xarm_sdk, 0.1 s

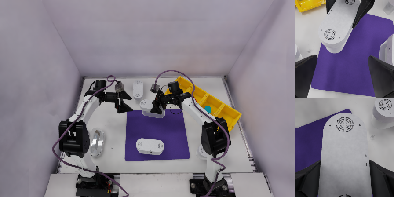R 413 2 147, 14 84 -52, 96 -23 -13, 70. L 395 136 201, 12 -96 -26, -96 -18 20, 86. Camera -83 6 989, 55 3 -84, 4 -100 -1
right.set_servo_cartesian([413.1, 1.6, 147.3, -166.4, -57.4, 64.9])
right.set_gripper_position(630)
left.set_servo_cartesian([394.5, 135.6, 201.4, 142.1, -70.6, -43.3])
left.set_gripper_position(776)

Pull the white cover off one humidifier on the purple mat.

right.set_servo_cartesian([384.1, 18.3, 175.8, -176.2, -64.8, 82.0])
right.set_gripper_position(268)
left.set_servo_cartesian([367.7, 140.0, 186.0, 147.5, -72.8, -50.9])
left.set_gripper_position(782)
